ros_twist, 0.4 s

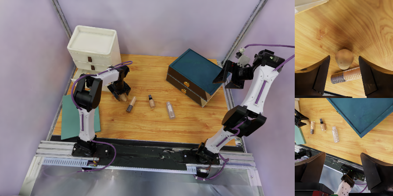R 313 -359 302, 45 45 -77, 6 -88 -48, 85. L 365 181 24, 12 12 -99, 68 -73 0, 64. Camera -182 6 949, 51 1 -86, 5 -100 3

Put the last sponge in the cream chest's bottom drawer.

right_twist: {linear: {x: 0.000, y: 0.000, z: 0.000}, angular: {x: 0.00, y: 0.00, z: 0.00}}
right_gripper: {position: 0.085}
left_twist: {linear: {x: 0.001, y: -0.001, z: 0.002}, angular: {x: 0.00, y: 0.01, z: 0.00}}
left_gripper: {position: 0.024}
